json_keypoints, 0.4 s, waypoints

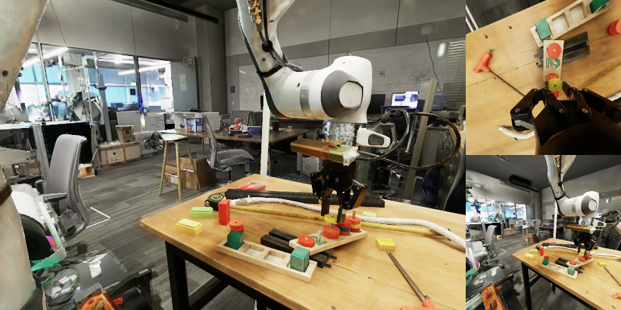R 591 -44 75, -9 1 -100, 16 99 0, 35. Camera 68 -311 343, 63 75 -21, 76 -65 -2
{"arm": {"points": [602.6, -45.7, 194.0, 586.8, -71.6, 74.7, 595.7, -16.9, 74.5]}}

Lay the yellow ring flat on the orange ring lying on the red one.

{"arm": {"points": [555.7, 24.6, 231.1, 542.4, 18.2, 111.6, 552.2, 35.7, 111.2]}}
